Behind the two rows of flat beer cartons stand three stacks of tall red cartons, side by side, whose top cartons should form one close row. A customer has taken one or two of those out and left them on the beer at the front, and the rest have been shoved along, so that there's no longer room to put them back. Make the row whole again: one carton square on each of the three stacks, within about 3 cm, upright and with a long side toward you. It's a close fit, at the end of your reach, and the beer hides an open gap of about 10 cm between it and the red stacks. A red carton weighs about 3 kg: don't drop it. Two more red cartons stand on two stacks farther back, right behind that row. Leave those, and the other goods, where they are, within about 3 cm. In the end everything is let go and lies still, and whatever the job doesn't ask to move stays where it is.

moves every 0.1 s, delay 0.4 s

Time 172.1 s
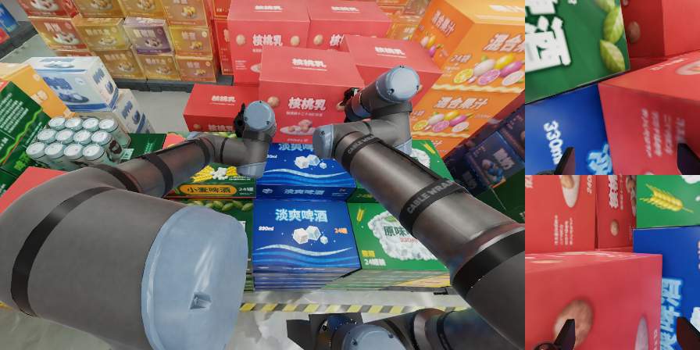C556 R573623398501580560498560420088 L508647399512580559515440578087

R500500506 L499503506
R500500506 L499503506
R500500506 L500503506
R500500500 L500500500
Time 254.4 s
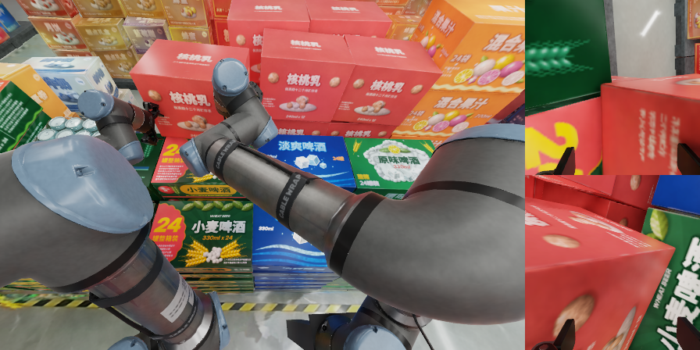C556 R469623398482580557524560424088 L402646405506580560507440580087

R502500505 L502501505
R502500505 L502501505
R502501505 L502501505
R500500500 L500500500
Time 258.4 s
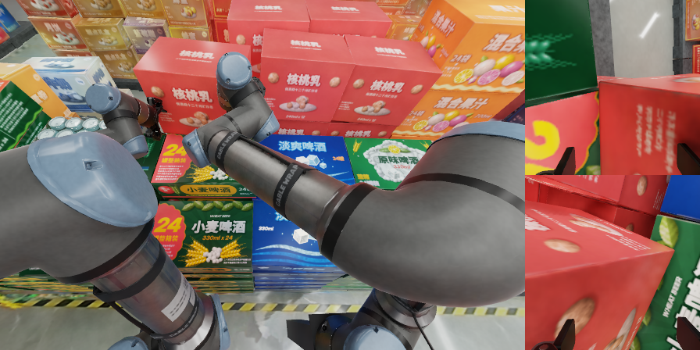C556 R471622404483580558523560424088 L404645410504580560507440580087

R502503506 L501503505
R502503506 L501503505
R502502506 L501503505
R502502506 L502503504
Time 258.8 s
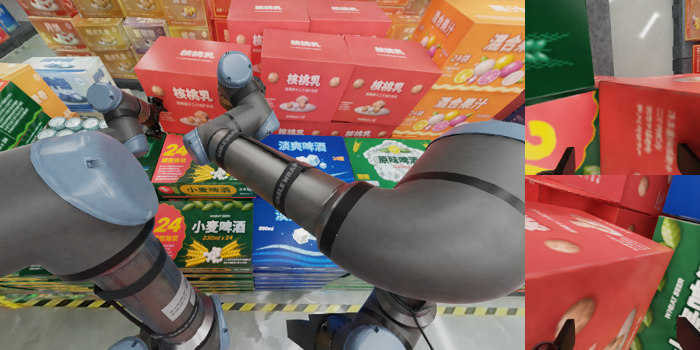C556 R471622405483580558523560424088 L404645411505580560507440580087

R502502506 L502503504
R502502506 L502503504
R502502507 L502502505
R502502506 L501502504
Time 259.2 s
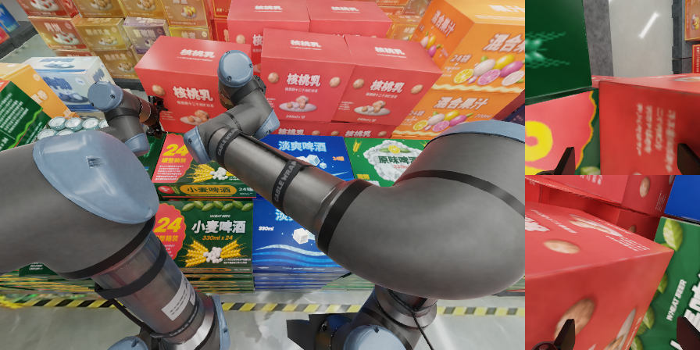C556 R472622406483580558523560424088 L404645412505580560507440580087

R501502505 L501502503
R501502503 L501503502
R501502502 L500503501
R501503502 L500503501
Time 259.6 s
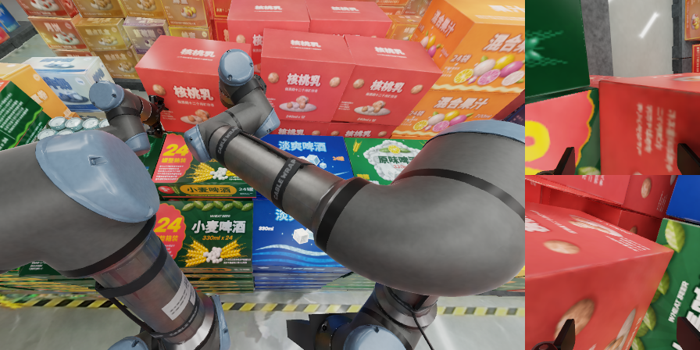C556 R472622407483580558523560424088 L405645413505580560507440580087

R501503502 L500503501
R501503502 L500503501
R501502502 L500503501
R501502502 L500503501
R501502502 L500503501
R500502502 L500503501
R500502502 L500503501
R500502502 L500503501
R500502501 L500502501
R500502501
R501502501
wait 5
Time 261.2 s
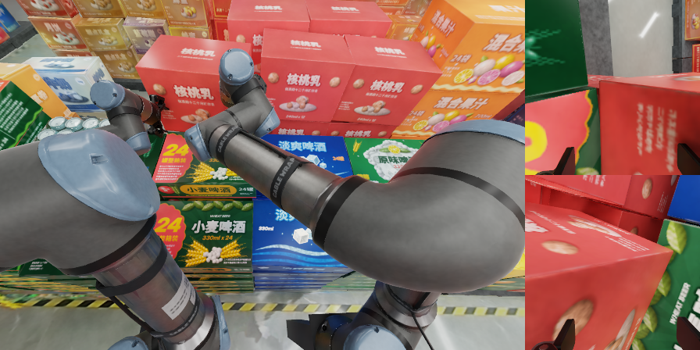C556 R472623408483580558523560423088 L405645414505580560507440580087

hold
R500500501 L500501502
L500501503
L500501504
L500501504
R500500501 L500501504
L501501504
L501501504
R500500501 L501501504
L501501504
L501501504
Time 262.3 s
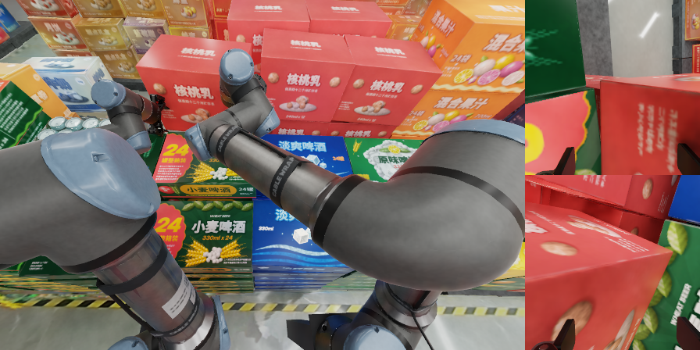C556 R472623408483580558523560423088 L405645415505580560507440580087

L501501504
R500500501 L500501504
L500501505
L500501505
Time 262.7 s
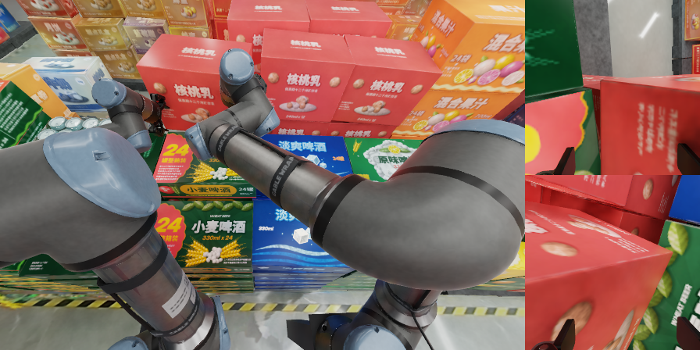C556 R472623408483580558523560423088 L405645416504580560507440580087

L501501505
R500500501 L501501504
L501501504
L501501504
